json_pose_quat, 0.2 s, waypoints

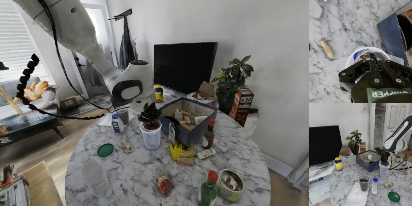R 590 2 122, 16 8 -98, 82 -56 9, 0. Camera 227 -353 524, 66 58 -47, 63 -77 -7
{"arm": {"position": [0.590, 0.002, 0.122], "rotation": [0.002, 0.880, 0.467, 0.089], "gripper": 0.000}}

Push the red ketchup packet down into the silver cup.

{"arm": {"position": [0.585, 0.005, 0.125], "rotation": [-0.002, 0.878, 0.471, 0.079]}}
